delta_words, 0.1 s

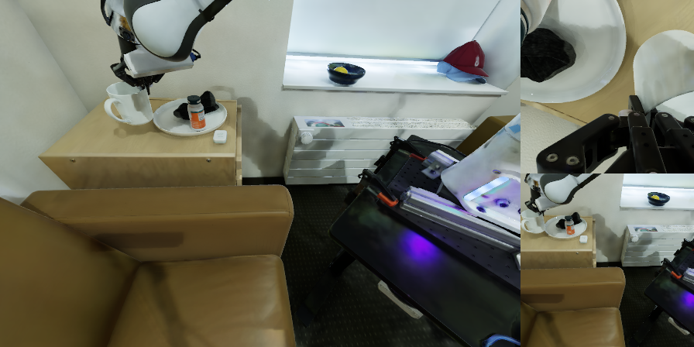R -318 241 541, -36 88 30, -71 -6 -70, 8. Camera 353, 4 72 69, 100 -5 0

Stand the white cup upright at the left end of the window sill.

R right 36 up 60 near 7 tipright 1 close 8
